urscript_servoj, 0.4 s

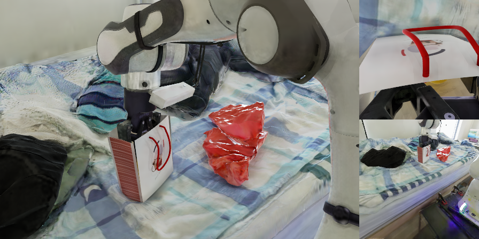R joints -12 15 10 -106 7 114 -30, 591 5 83, -13 15 -98, -38 91 19, 55. Camera -178 460 652, 71 -53 -47, -60 -80 0
servoj([-0.2033, 0.2664, 0.1674, -1.8415, 0.1300, 1.9939, -0.5233])
rq_move(93)

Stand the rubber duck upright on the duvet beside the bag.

servoj([-0.1997, 0.2737, 0.1688, -1.8788, 0.1322, 2.0607, -0.5193])
rq_move(107)
